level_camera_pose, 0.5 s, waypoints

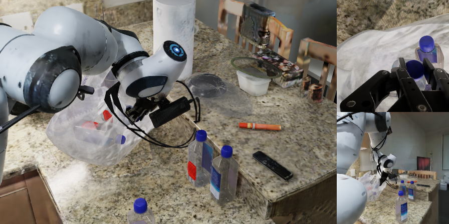R -101 759 1082, -34 86 37, -74 0 -68, 31. Camera 886, 0 56 83, 100 0 0
R475690520466586537426500432031

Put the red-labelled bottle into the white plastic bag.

R470697526462581544425500434000
